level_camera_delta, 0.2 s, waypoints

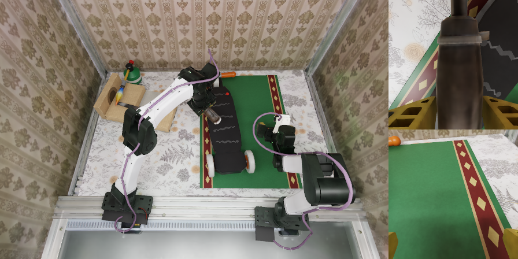R 329 856 495, 11 43 90, 99 1 -12, 93. L 24 779 540, 18 96 20, 76 -26 60, 37. Camera 938, -3 87 49, 100 3 0

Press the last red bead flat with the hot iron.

R500500500 L533449445503540491463
